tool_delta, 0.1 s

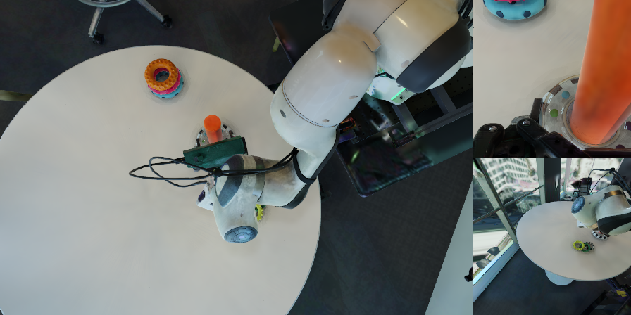R -59 1028 266, -20 61 76, 97 -1 26, 83. Camera 1066, 0 98 20, 100 0 0

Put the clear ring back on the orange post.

R502501499500500500464
